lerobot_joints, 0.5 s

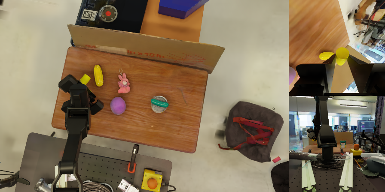R joints 14 112 65 0 -8 -127, 474 137 92, 63 29 -72, 38 70 61, 26. Camera 321 -144 1379, 13 3 -99, 23 -97 0
{"j1.pos": 13.5, "j2.pos": 111.6, "j3.pos": 64.9, "j4.pos": -0.2, "j5.pos": -7.9, "j6.pos": -126.8, "grip.pos": 30}

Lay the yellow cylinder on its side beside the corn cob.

{"j1.pos": 22.2, "j2.pos": 131.6, "j3.pos": 89.8, "j4.pos": -17.1, "j5.pos": 16.9, "j6.pos": -151.0, "grip.pos": 22}
